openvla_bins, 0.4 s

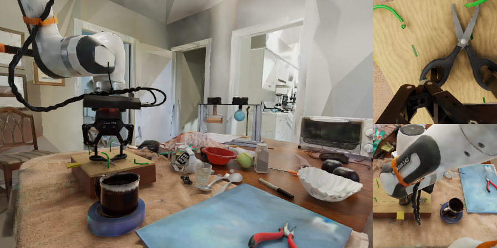R -232 96 576, -3 100 8, -92 0 -38, 61. Camera 233, 3 -100 -9

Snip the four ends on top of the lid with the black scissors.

129 129 127 128 128 128 184
